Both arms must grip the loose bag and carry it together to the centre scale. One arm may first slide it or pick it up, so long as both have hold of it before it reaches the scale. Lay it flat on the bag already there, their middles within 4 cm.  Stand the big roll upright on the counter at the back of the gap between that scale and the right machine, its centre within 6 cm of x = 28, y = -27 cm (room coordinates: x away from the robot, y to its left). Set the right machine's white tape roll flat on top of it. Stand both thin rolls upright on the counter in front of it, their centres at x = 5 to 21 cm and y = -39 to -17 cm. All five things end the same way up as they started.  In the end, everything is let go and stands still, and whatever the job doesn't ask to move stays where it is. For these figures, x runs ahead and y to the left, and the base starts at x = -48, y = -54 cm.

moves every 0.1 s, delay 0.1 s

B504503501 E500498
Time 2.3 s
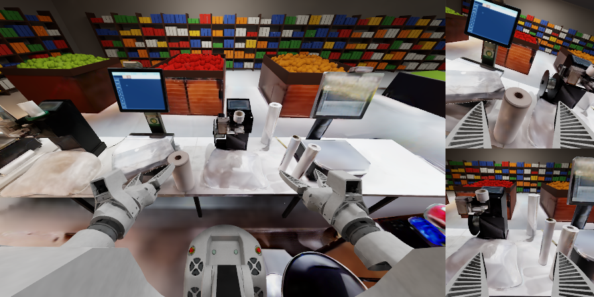C541 R573600332503537593600496498119e550557172 L440601334497536593596475512119e457559172 E500542

B507507504
B511510506
B514513507
B515514508
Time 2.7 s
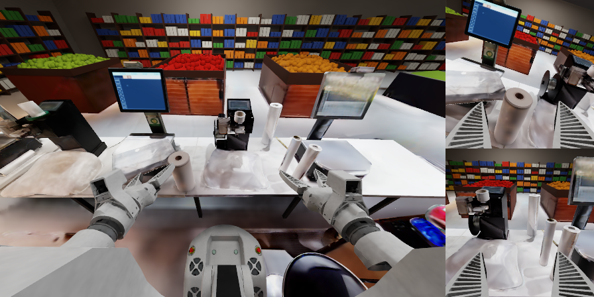C541 R572599327502537593600496499119e551556166 L439600328496536593596475513119e457558166 E500542

B516515508
B516515508
B516515508
B516515508
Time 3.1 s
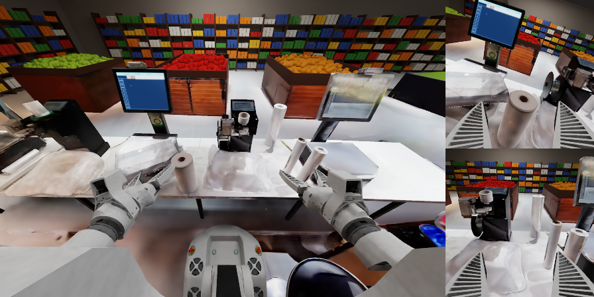C542 R572601332503537593600496499119e550558171 L439602333497536593596475513119e457560172 E500542

B516515508
B516515509
B516515509
B516515508
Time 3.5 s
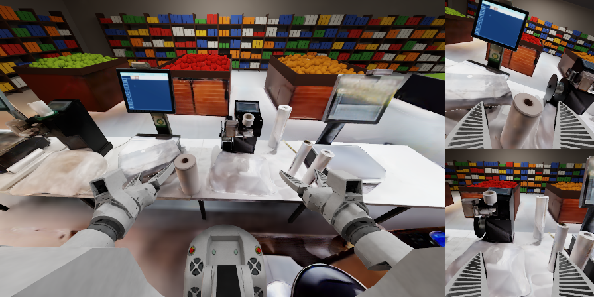C542 R572602329503537593600496498119e550559169 L440603331497536593596475512119e456561170 E500542

B516515508
B516515508
B516515508
B516515508
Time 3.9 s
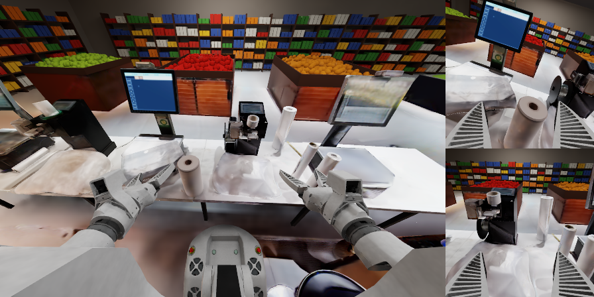C541 R572600333502537593600496499119e551558172 L440601334496536593596475513119e458560172 E500542

B516515508
B516515508
B516515508
B516515508
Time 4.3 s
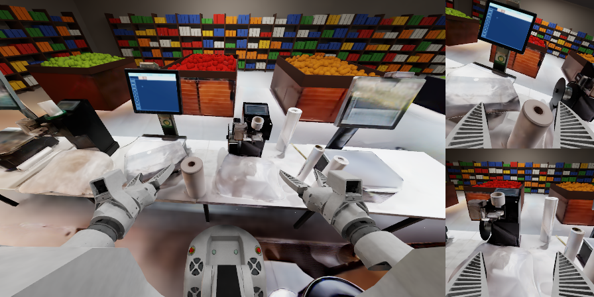C542 R571599331502537593600496500119e551557171 L439600332496536593596475514119e458558170 E500542

B516515508
B516515508
B516515509
B516515509
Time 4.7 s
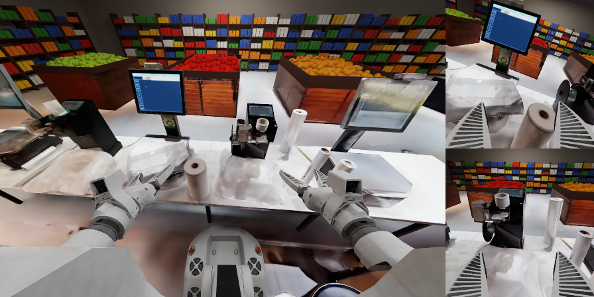C541 R572598335502537593600496499119e552556175 L440600336496536593596475514119e459558174 E500542

B516515509
B516515508
B516515508
B516515508
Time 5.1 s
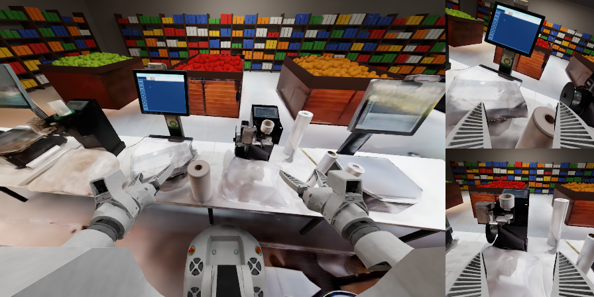C541 R573598330501537593600496500119e554556170 L440599330495536593596475514119e461557168 E500542

B516515508
B516515508
B516515508
B516514508
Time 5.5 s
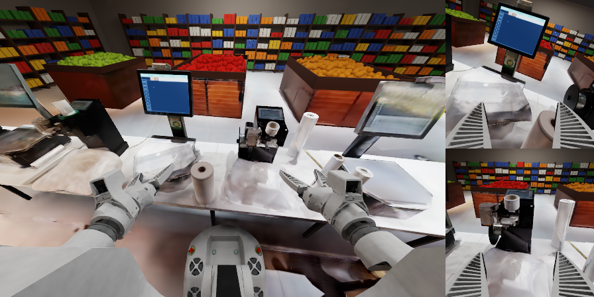C541 R572599332502537593600496499119e551557171 L439600333496536593596475513119e458558171 E500542

B516514508
B516514508
B516515508
B516515508
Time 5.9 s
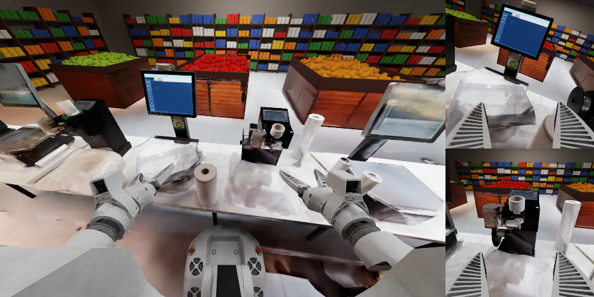C541 R572600332502537593600496500119e552558171 L440601332496536593596475514119e459559170 E500542

B516515508
B516515508
B516515509
B512511506
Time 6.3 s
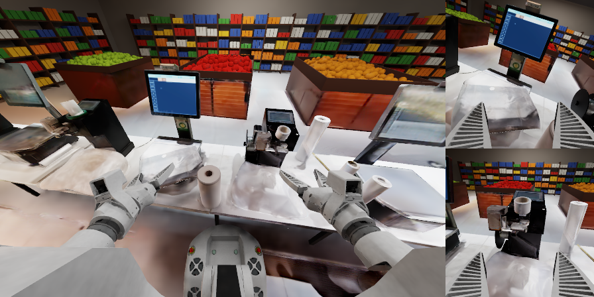C541 R572600334502537593600496499119e551558173 L440601335497536593596475513119e458559173 E500542

B509508504
B505505502
hold
hold
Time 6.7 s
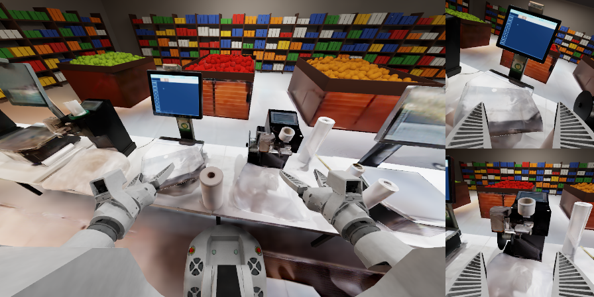C542 R576603332503537593600496499119e554561172 L444604333497536593596475513119e461562171 E500542

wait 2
R495507504498498500493 L507506499501503502500
R490513507497496499493 L513512498502506503500
R484518512496493499484 L521520495502509505500e464491493
R480524514495491498488 L526523494503511506500e457492495
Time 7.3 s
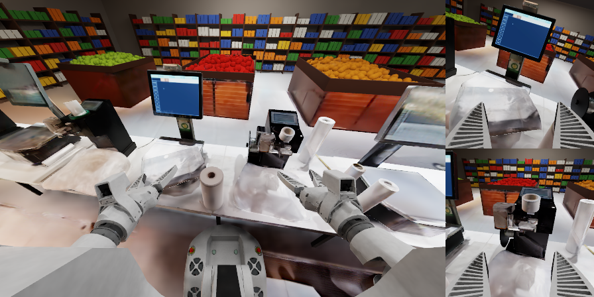C542 R573607333499540592600496503108e557565174 L447607333501534594597478507119e458561171 E500542

R480525516495491498483 L530525493503513506500
R480525517495491498489 L530525494503513506500
R480524517495492498483 L529524494503512506500
R478524517495491498488 L528523495504512506500
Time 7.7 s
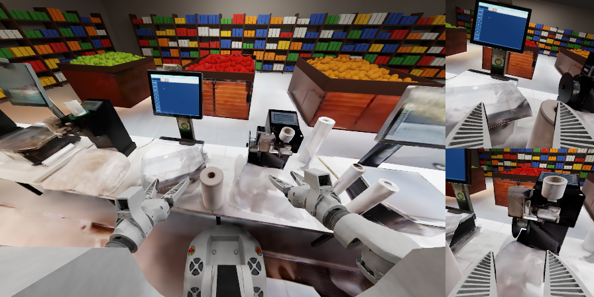C542 R565617339489548587599494515083e565578182 L458617330514531594599486490119e445560170 E500542

R478524517495491498483 L528523495504512506500
R479524517495491498488 L528523496504512507500
R480524517495491498483 L528523496504512507500
R480524517495491498488 L528523496504512506500
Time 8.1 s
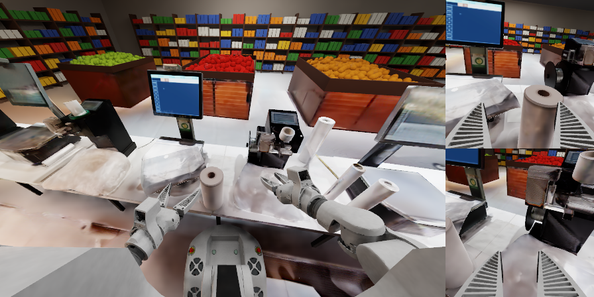C542 R556628345480555581596494528058e572588195 L468627328527528592596496473119e440564174 E500542

R480523517495491498483 L527520502503510505500
R480523517495492498488 L525518508503508504500
R479524517495492498483 L522514517502504502500
R480524517495491499488 L520512522
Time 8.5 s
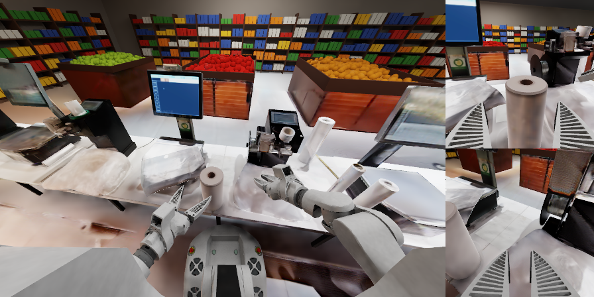C542 R548639351472562574592494540033e578596208 L479635329537526589592503461119e436571179 E500542

R489513511497495499495 L509506516
R491511510497496499489 L502504509
R487515509496494499488 L501504505
R489514511497494499495 L502505504
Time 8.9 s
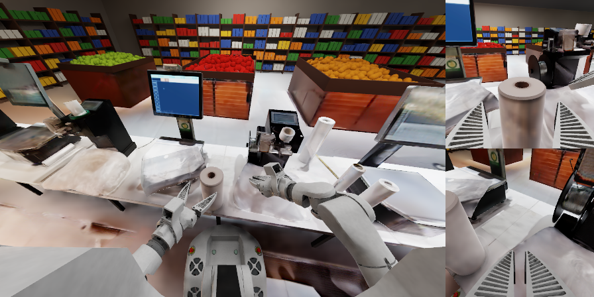C542 R542646355467566567588496548015e581599219 L483637334538525589592504460119e437576183 E500542

R494507508499497499500 L500504503
R494506506499498499494 L499503502
R493507505498497500494 L499503501
R495507505498497500500 L499503501
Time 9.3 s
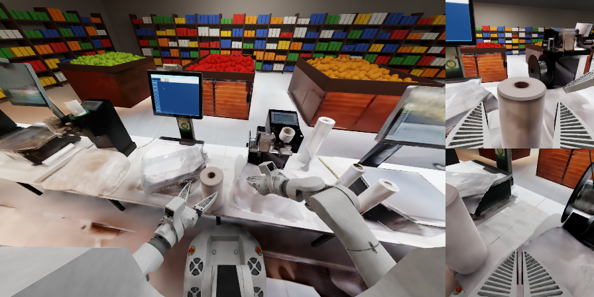C542 R539650358464568564585496552004e583601225 L484637335538525589592504460119e438577184 E500542

R494506504 L499503500
R495505503499498499500 L500502500
R496504503
R498503503499499500500
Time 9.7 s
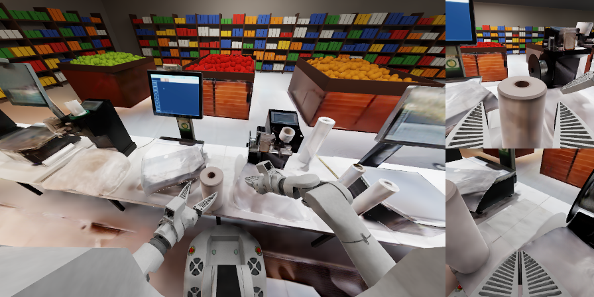C542 R537652359462569561584497555002e584601229 L484637335537525589592504460119e438577184 E500542

R497504503499499500496
R496504503499499500500
R497503502499499500500
R498502501e505500506
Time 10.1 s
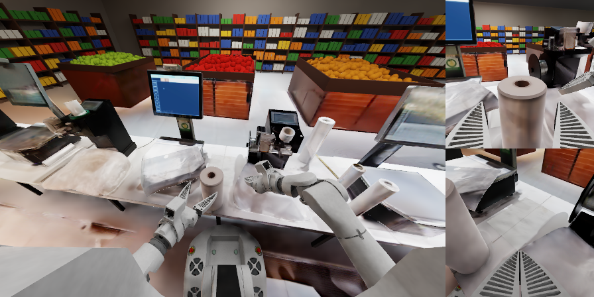C542 R536654360462570560583497556000e584601231 L484638335537526589592504460119e438577184 E500542

hold
hold
hold
hold
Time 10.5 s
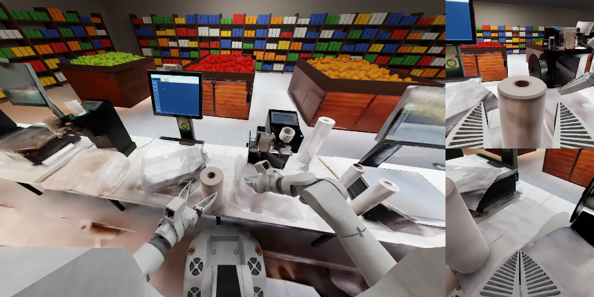C542 R535654360461570560583498556000e585601232 L484638335537526589592504460119e438578184 E500542

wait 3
L503502507
L506504513
L509505521
L511506526
L512506528
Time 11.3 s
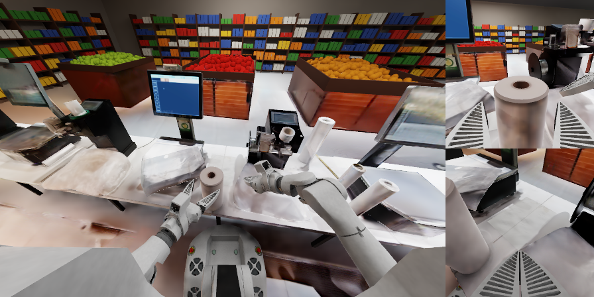C542 R535654360461570560583498556000e585601232 L487640340537526589592504460119e439582189 E500542

L512506528
L508504522
L505502516
L503501509
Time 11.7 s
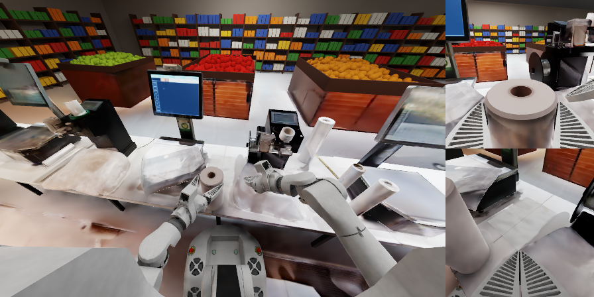C542 R535654360461570560583498556000e585601232 L491642350537526589592504460119e441589196 E500542

L501501504
L501501501500501500460
L501500500500501500460
R500500501 L505493500500501500460
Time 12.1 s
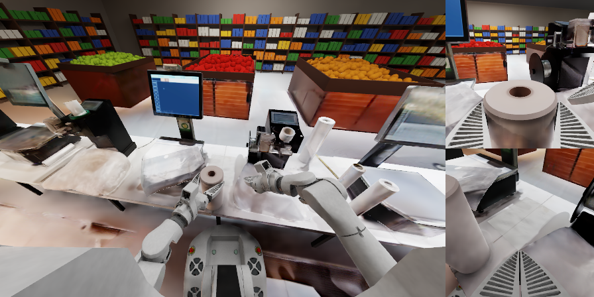C542 R535654360461570560583498556000e585601232 L492642352537525589592504460119e441590198 E500542

R499501502 L509487499
R497502505 L516476499
R496502507 L521465500
R495501508 L521457503
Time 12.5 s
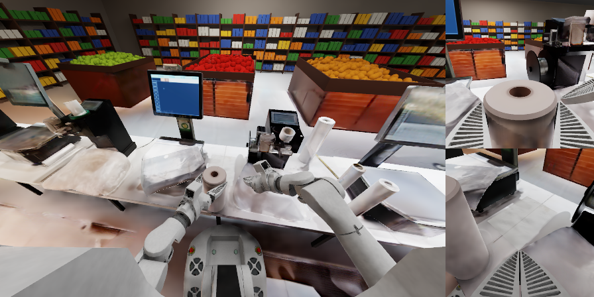C542 R535655361461571559582498556000e585601233 L496640350538529588591504459116e442589197 E500542

R500500500 L500500500500500500460 B500500500
R500500500 L500500500500500500460
L496505501500499502460
R501499503 L499498502501500501460
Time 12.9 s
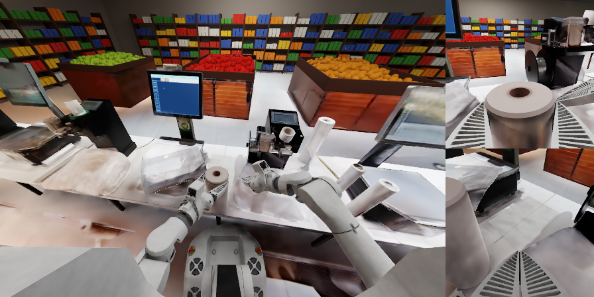C542 R533656361461571559582498557000e584602234 L497640349538531587591504459112e443589196 E500542

R501499502 L497498501501500500460
R501498502 L497498501501500500460
R501498502 L498498501
R501498502 L498498501
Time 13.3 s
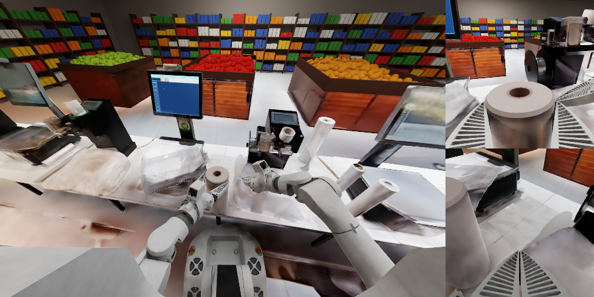C542 R533656361461571559582498557000e584602234 L498640349538531587591504459112e443589196 E500542

R500498502 L498497501
R500499501 L498497501
L498498501
L498498501
L499498501
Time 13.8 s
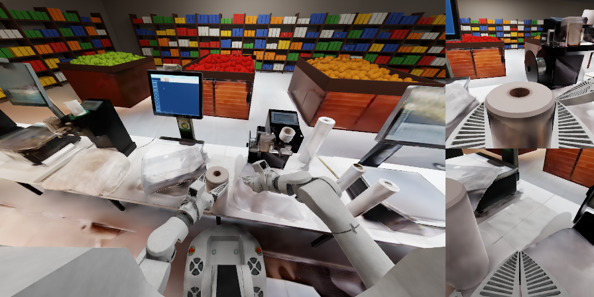C542 R533656362461571559583498556000e584602234 L498640349538530587591504459112e443589196 E500542

L499498501
L499498501
L499489501502500499490
L499480501503500498490
L501467501504500498490
L505455502504500497490
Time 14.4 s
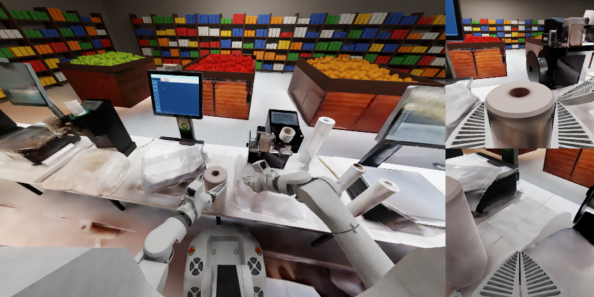C542 R534656362461571559583498556000e584602234 L495638349537530588592505460112e443588195 E500542

L506457502504500497490
L507459501503501498490
R500500501 L507457501
L507452502
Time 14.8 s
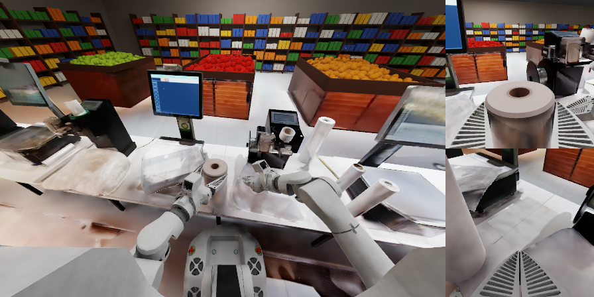C542 R534656362461571559583498556000e584602234 L496625349537528589592505461112e443587193 E500542

R499500501 L506462502
R498501504 L504464504
R496503506 L504459506
R496503506 L504455507503500499490
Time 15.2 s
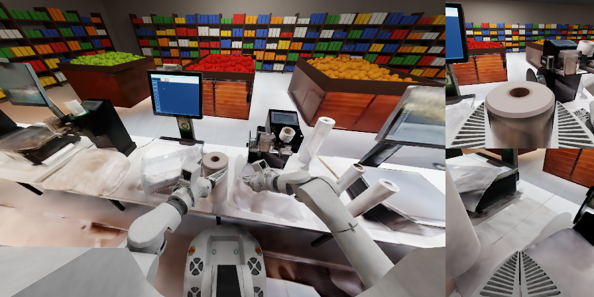C542 R533656363461571559583498556000e583602235 L496614350537529588592505460112e444587193 E500542

R493504510 L501456513503499499490
R489506515 L498461518502499498490
R486507522 L494467527503498498490
R484508526 L493472532504498499490
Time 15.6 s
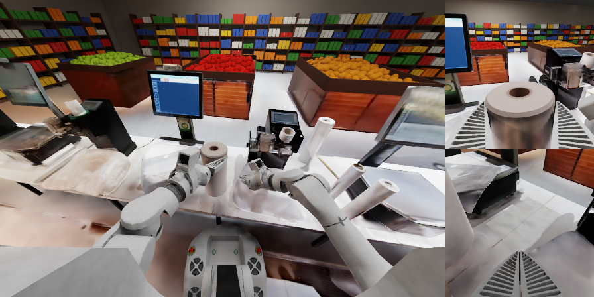C542 R530659367461571559583498556000e581603239 L495602355535529589592504462112e446592200 E500542

R483508529 L490480534503497499490
R482509531 L489484535503497499490
R481509531 L489485536503498499490
R481509531 L490484536503498499490
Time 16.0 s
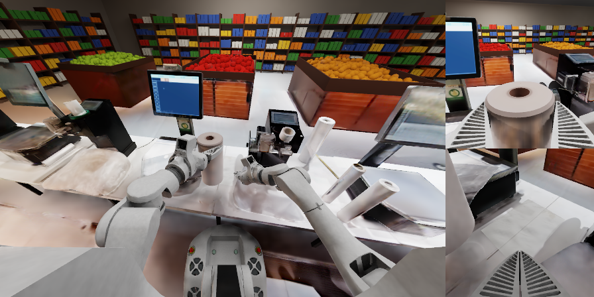C542 R523664378461571559583498556000e575603249 L489599368531528591594504467111e448599214 E500542

R480509531 L492484535503498499490
R480508531 L492483535503498499490
R480508531 L491484535502498499490
R481508531 L492484535502498499490
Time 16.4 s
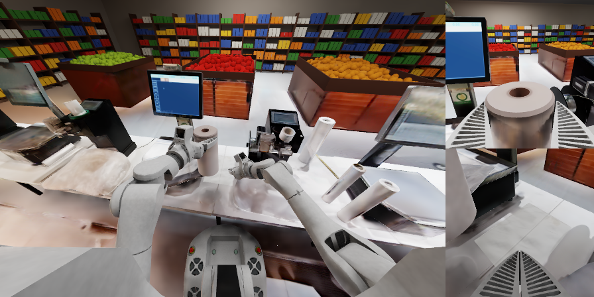C542 R515669389462571559583498556000e568602260 L483599382526528592596505471111e449603228 E500542

R481509531 L492484536503498499490
R480509531 L491484536503498499490
R481511528 L493484532503498499490
R482514525 L495483529503498499490
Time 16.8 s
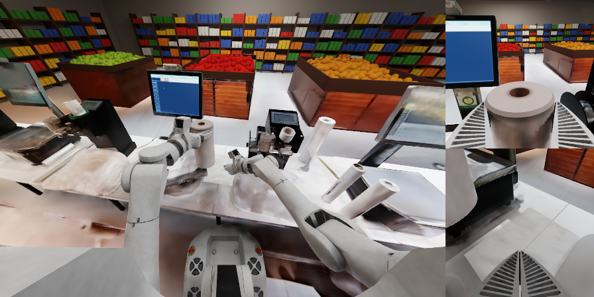C542 R508674400462571559583498556000e561598271 L478598395522528593597505475111e449604242 E500542

R486520519 L498485520503499499490e495499520
R488522514 L500486512e493499512
R493514509 L503488506
R494510503 L503489503
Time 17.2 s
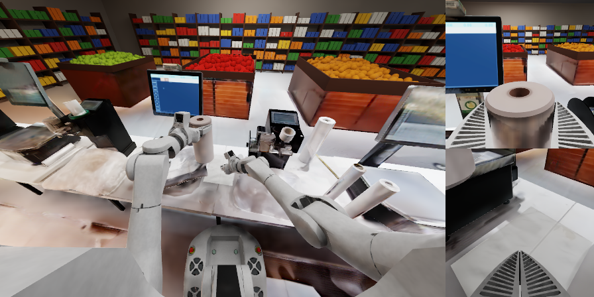C541 R501680407462571559583498556000e551591280 L473594402521528594597505477111e445601248 E500542

R494512499 L504489501
R496510497 L504489501
R497505495 L504489501
R498504492 L504489501
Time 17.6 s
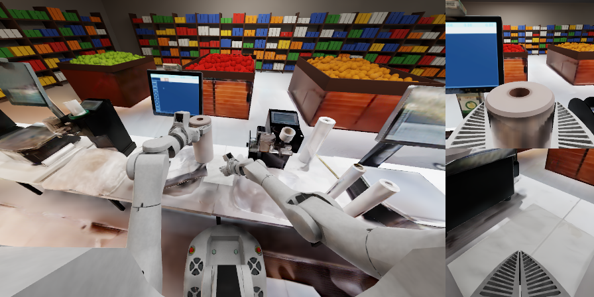C541 R499684407462571559583498556000e549590281 L473594402521528594597505477111e445601249 E500542

R497505490 L503490501
R499505492 L502492501
R500504493 L501494500
R500503493 L501496500
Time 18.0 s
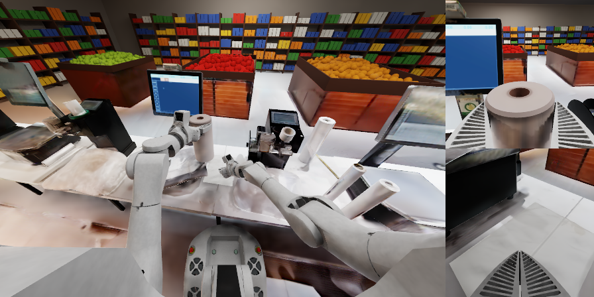C541 R498685404461570560583498556000e549591279 L473593402521527594597504477111e445601249 E500542

R500504493 L501497500
R500505492
R500504494 Le494499501
R500504494 Le494499501
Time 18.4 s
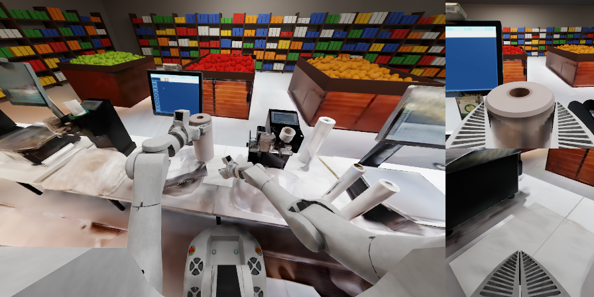C541 R497686403461570560583498556000e549592277 L474592402521526594597504477111e445601249 E500542

R501504495
R501504495
R501504496
R501504496
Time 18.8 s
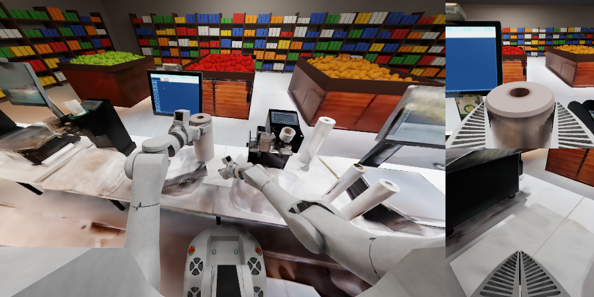C541 R497686402461570560583498556000e549592277 L474592402521526594597504477111e443601249 E500542

R501503496
R501503496
R501503497
R501503497
R501503497
R500503489 L502500501
R498502481 L503500502
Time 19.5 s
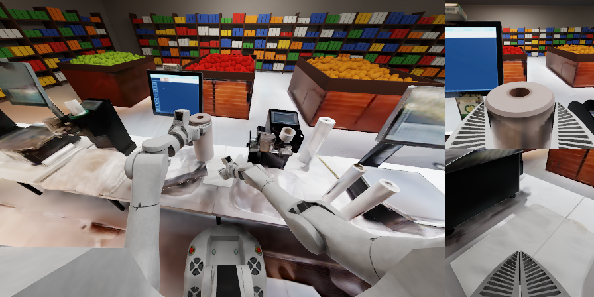C541 R497686402461570560583498556000e550593275 L473592402521526594597505477111e444601249 E500542

R496503469 L513502511
R495504463 L523504519
R494504460 L527502523
R494504460 L525498525
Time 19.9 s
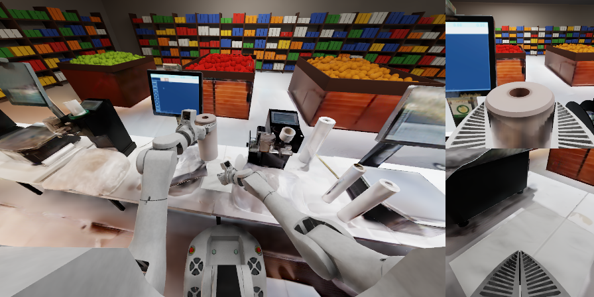C541 R495686391461570560583498556000e552597265 L481594407522527594597504476111e446601254 E500542

R494504460 L524499525
R494504460 L525499525
R494504460 L525500524e505494523
R494504460 L523501524e502493522
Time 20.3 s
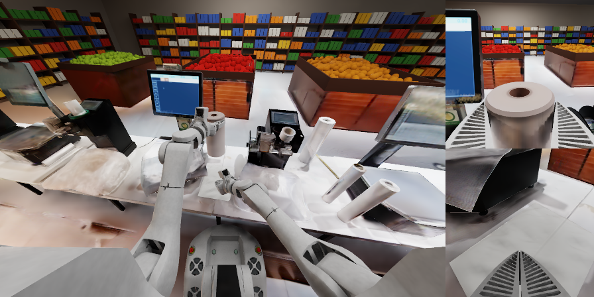C541 R492686377461570560583497556000e553600251 L491595416522527594597504476111e451599262 E500542

R494503460 L520506522
R494504460 L516510520
R494504460 L514515517
R494503460 L512518515501501499490e495496510
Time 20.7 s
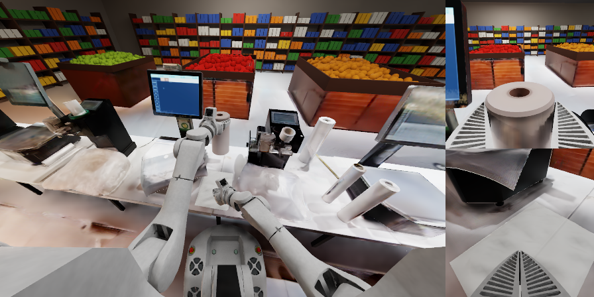C541 R490686362461570560583497556000e555601238 L499600424521527594597505477111e452597269 E500542

R494503460 L507524513e489497508
R495504460 L501528513501502501490
R495503464 L496531512
R495502467 L498531511
